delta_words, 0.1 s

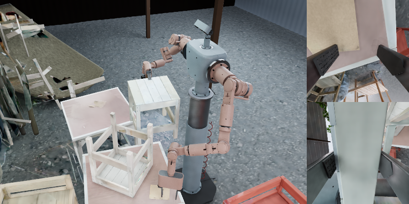R -28 1038 1776, 10 1 -99, 0 100 1, 63. L 99 1440 1062, -3 100 -9, 98 1 -21, 81. Camera 1471, 0 56 83, 100 0 0

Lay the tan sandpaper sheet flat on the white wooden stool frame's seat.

R right 0 tipaway 0 close 42 L left 4 down 2 away 38 tipaway 5 ccw 6 tipright 1 open 1
